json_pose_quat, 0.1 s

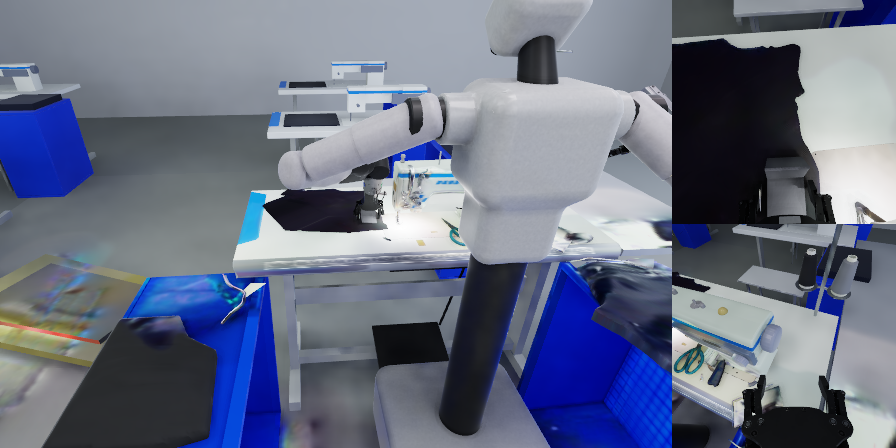R 259 -432 277, 77 30 -57, 36 -93 -2, 70. L 417 248 21, 41 -2 -91, -6 -100 0, 63. Camera -759 459 645, 87 -7 -48, -8 -100 0
{"right": {"position": [0.259, -0.432, 0.277], "rotation": [0.091, -0.872, -0.157, -0.455], "gripper": 0.070}, "left": {"position": [0.417, 0.248, 0.021], "rotation": [0.004, 0.977, -0.031, 0.212], "gripper": 0.063}}

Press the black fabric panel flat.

{"left": {"position": [0.414, 0.249, 0.022], "rotation": [0.003, 0.977, -0.030, 0.212], "gripper": 0.065}}
